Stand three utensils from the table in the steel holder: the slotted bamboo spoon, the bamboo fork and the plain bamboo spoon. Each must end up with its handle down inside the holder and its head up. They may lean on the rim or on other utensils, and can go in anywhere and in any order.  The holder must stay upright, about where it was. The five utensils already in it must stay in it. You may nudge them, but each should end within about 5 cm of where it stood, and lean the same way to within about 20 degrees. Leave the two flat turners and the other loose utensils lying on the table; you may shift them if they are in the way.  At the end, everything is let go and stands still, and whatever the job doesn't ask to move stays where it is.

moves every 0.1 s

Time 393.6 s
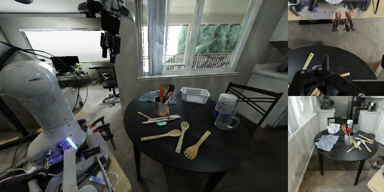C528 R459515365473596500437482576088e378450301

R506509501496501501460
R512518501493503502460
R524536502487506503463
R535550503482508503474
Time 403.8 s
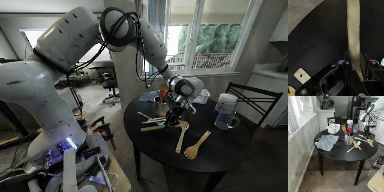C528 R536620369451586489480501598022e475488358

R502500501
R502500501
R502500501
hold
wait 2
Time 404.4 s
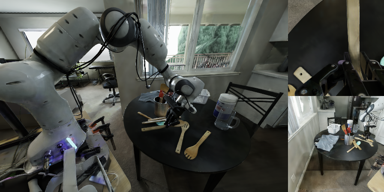C528 R536621369451587489480501598022e475489358

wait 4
R499488502501500499490
R500476504501499499490
R503459516502495495490
R505442527503491492490
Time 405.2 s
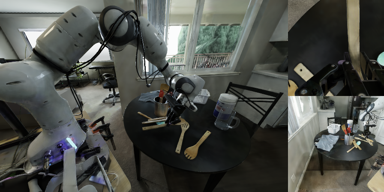C528 R539617371454588490479500598022e474486358

R506432543505487487490
R504427554507484483490
R501430560509482479490
R499434561511482476490
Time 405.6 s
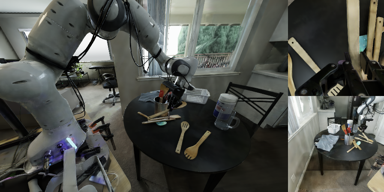C528 R545597389471595490466499594022e465475361

R496437560513483475490
R495439557514483474490
R494440556515484473490
R494441555515485473490
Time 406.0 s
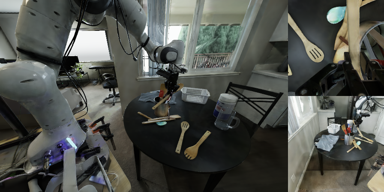C528 R549579411499600502452498588022e453462361

R493442556516486472490
R494443556516486472490
R494449553516487472490
R494454549515488473490
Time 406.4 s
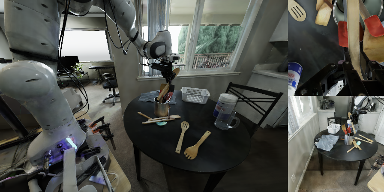C528 R551563432526594521442498582022e444455360

R494465545513489475490
R495474541512490477490
R493500528509492482490
R492522516506493486490
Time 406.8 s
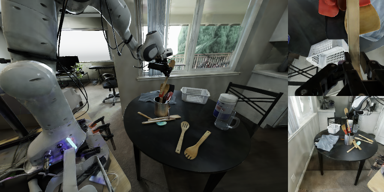C528 R550555446542584535437500577022e441454361

R490543499503495490490
R489554488501497494490
R487557480500498496490
R486554476499498497490
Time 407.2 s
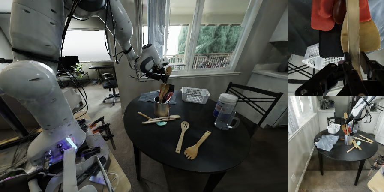C528 R547571447546580538435501576022e446459365

R486551475499498497490
R485550475499498497490
R486544477
R487540479
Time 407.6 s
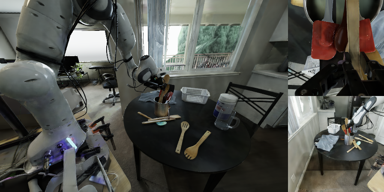C528 R543585443546580538434501576022e451464367

R489532481
R491526483
R493520485499498498490
R494516486499498497490
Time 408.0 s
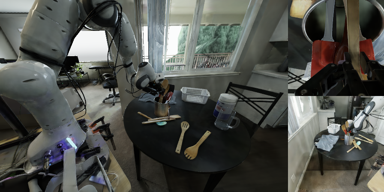C528 R540595440546580538435501576022e455468368

R496509487499498497490
R497504489499498497490
R498501490499498497518
R498499490499498497518
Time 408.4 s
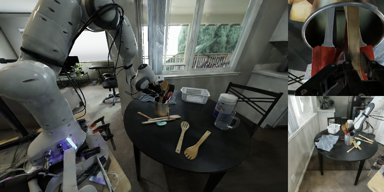C528 R539598439546580538435501576022e456470369

R498498490499498497518
R498499490499498497509
R497500491
R497500493
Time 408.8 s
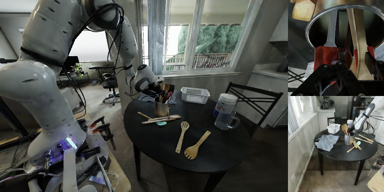C528 R539598437547579539434503575039e456470369

R498499496
R499498498
R499497500
R500497500
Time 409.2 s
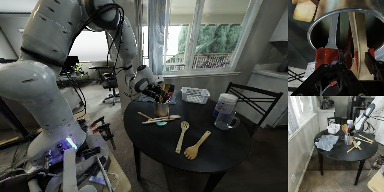C528 R539598437548579539434504575039e456470368

R500497500
R500498500
hold
hold
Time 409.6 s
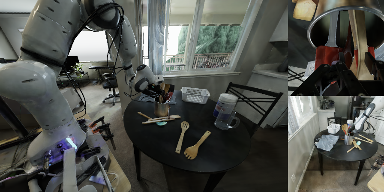C528 R539597437548579539434504575039e456469368

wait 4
R497490494499500501500
R495479488498500502500
R506476468493499506500
R518477450488498510500
R535491435482497513500
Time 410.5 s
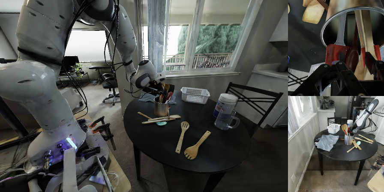C528 R541592428543584533433505574039e454464362

R547505427479495515500
R554520428477494517509
R559532433476493519509
R559541435476491521507
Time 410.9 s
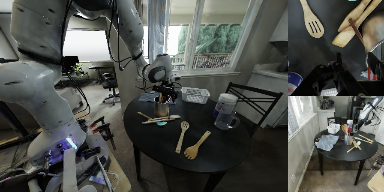C528 R553595404524596514428508569048e458463354

R560548437475489522500
R555559438475487524500
R551567438476486525500
R542577450480487521500
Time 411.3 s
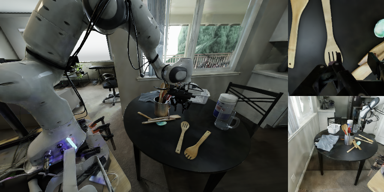C528 R563606383498600492419503558048e470477353

R536583461483489517500
R528581476488492511500
R523574487491494506500
R520557495494496502500
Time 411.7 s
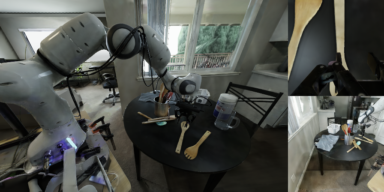C528 R567627375486597481415497552048e480497355

R517541498496497500500
R515524499496498499500
R514513499496498499500
R512508498496499499500
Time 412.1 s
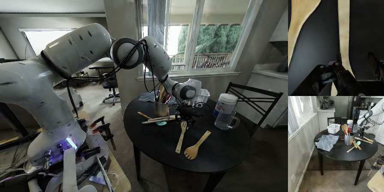C528 R569633375485597481414497552048e482505355

R510507498497499499500
R509508498497498499500
R507509498497498499500
R507509498497499499500
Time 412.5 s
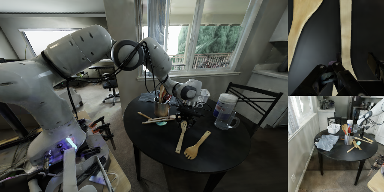C528 R569634375485597479414497551048e482507355

R507505500
R507501501
R505497502
R503496502
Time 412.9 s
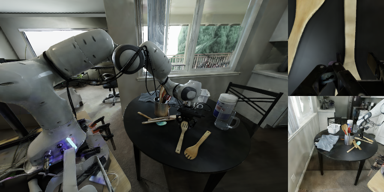C528 R571636375486596478413499550048e482510356

R500497501
R499498499
R498500499
R498500499
R497500499
R497500500
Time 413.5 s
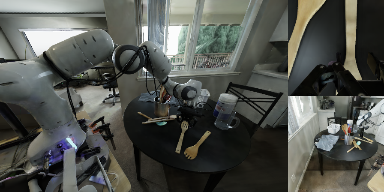C528 R572635375486596477414500550048e482510356

R497500500
R497500500
R497500500
R498500500
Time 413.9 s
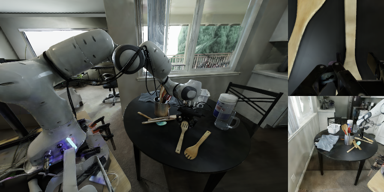C528 R571635375486596477414499551048e482510356

hold
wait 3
R502507500
R505516500501499499500
R506520500
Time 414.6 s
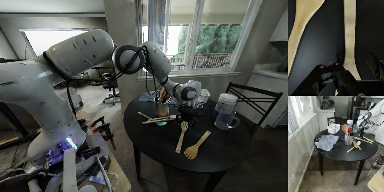C528 R571636375486596477414499551048e482511356

R508524500
R510522501
R513520502
R514517502
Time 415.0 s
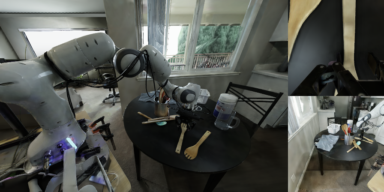C528 R569640374484596477414498551048e483514356

R514515502501499497500
R513514502
R513513502
R513513502
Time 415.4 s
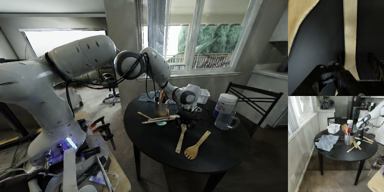C528 R570643374485596477414498551048e483516356

R513513502
R512513502501500498492
R512513502501500498492
R511512501501500498484
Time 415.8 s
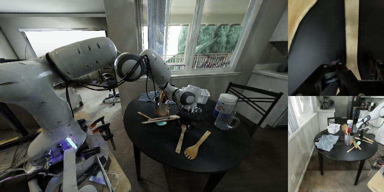C528 R570644374485596477414499551039e483518356

R510511501501500498490
R510511501501500498463
R508512501501500498471
R508512501501500498474
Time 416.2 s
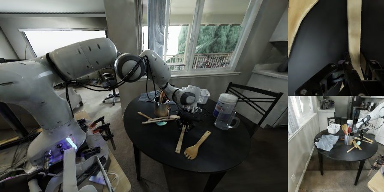C528 R571644374486596477414499551022e483519356

R507513501501500499478
R507501501501500499478
R507489501501500499478
R507469501
R507449501
R505437500
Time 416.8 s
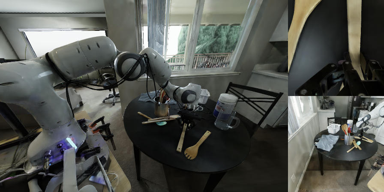C528 R573641375487597477414500551022e483517356

R499432498
R494443497
R491456496
R490473496
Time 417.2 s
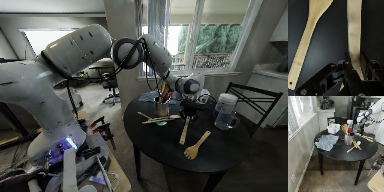C528 R575624376488597478414501551022e482505356

R490485496
R491491496
R493493497
R495492498
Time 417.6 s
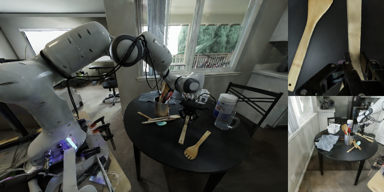C528 R574624375487597477414501551022e481503356

R497491498
R497491499
R498493499
R498496499
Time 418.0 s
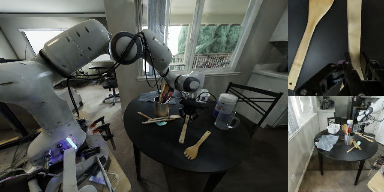C528 R573622375487597477414501551022e481501356

R498499499
R499502500
R500503501
R500502501
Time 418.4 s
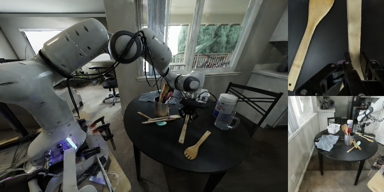C528 R573621374486596477414500550022e481501356

R501502502
R501501502
R502501501
R502501501
R502501501
R502501501
R502501501
R502501500
R502501500
R502501500
R502501501
R502501501
R500490502502500499490
R497479503503500499490
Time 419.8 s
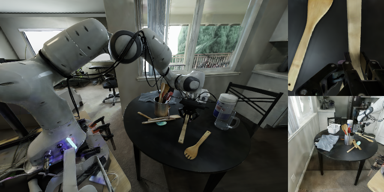C528 R573621375486597478414499551022e480499355

R488459508507500498490
R478441511512501497490
R464426517518502497490
R452417520522502496490
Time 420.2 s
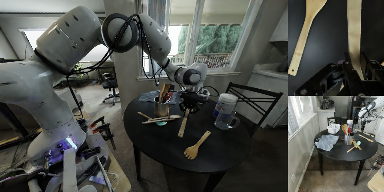C528 R572607380489599490415496552022e476488352

R443414523524502495490
R437415524525501494490
R434419528526501493490
R434422531527501492490
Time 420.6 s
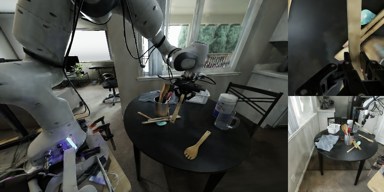C528 R563585388493599514415486552022e465467345

R439427536527501490490
R444430539527501488490
R455438547526501486490
R463444554525501484490
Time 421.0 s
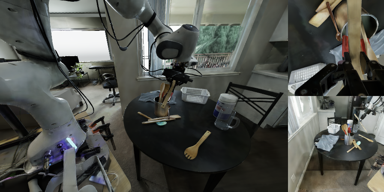C528 R550560406504587550414477546022e448451339

R477457561523502482490
R487467566521502481490
R498483564517501482490
R505495560514501483490
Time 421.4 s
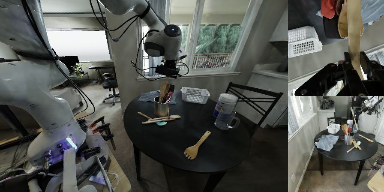C528 R547548428519569570411482542022e442449341

R510510551511501485490
R515520546509501487490
R515535534506501491490
R513546524504501493490
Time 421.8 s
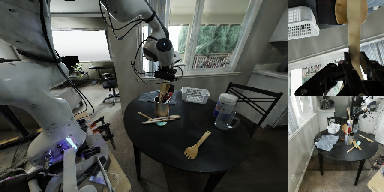C528 R549552441527559577410488541022e449453344

R507555510502501496490
R501560500
R495560493
R492558488
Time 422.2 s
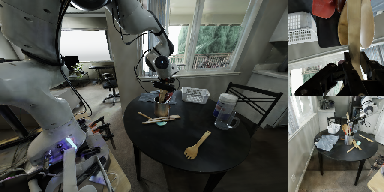C528 R549568441528556578410488541022e459460344

R491556485
R490555484
R490549486
R489543489
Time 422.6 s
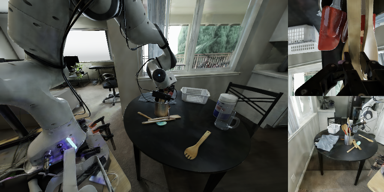C528 R547582437530557577410489542022e464465344

R489535492
R489529494
R490524495
R490521496
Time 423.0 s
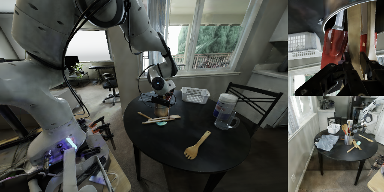C528 R546592433530556577410489543022e468469343

R490514499
R491509501
R491506502499498500518
R492504502499498500518
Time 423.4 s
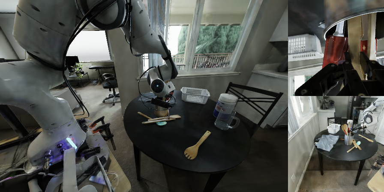C528 R545595433530556577410490543026e469471343

R492504502499498500518
R492504502498498500510e496497508
R492504502e496497508
R492504502
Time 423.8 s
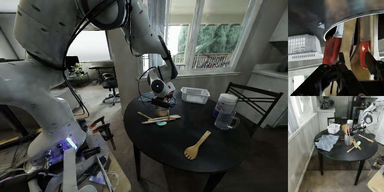C528 R545595433530557577410490542040e469471344

R493502502
R494500501
R496499500
R497498498
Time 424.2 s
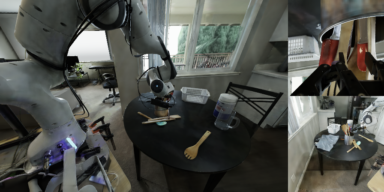C528 R544596434529557577409491541040e468471345

R498498498
R498498498
R497499498
R496499499
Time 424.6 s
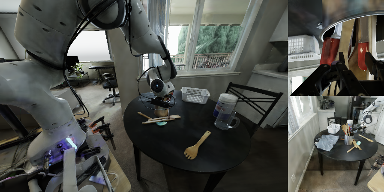C528 R544596433529557577409491541040e468470345

R496500499
R497500499
hold
hold
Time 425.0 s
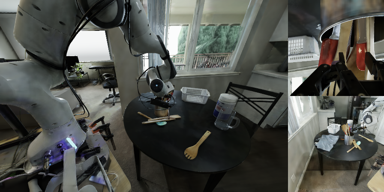C528 R543596433529558576409491541040e468470345

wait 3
R500493490
R499487480500501501500
R508492460498503503500
R516499442496504504500
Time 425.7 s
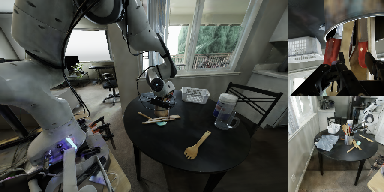C528 R544594427529559575411489543040e466468344

R528516431494506506500
R536531427493508508500
R541542429492509509509e521523491
R546550433491510509509e526532495
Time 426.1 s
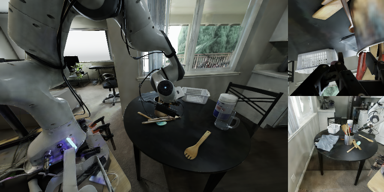C528 R554600404531567568416487552046e468468339

R551550435490511508506
R555550437488511508500
R557544433486512507500
R559539429483514507500
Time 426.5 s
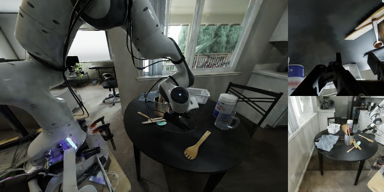C528 R564609385531575559422484561049e472474338

R558534426481515506500
R557531424480515505500
R551539431481513504500
R545548438482512503500
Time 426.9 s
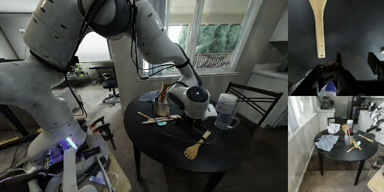C528 R579615360532587539434491575049e476481340

R535558457486508501500
R527564472489506500500
R520558486492503499500
R517550493494501498500
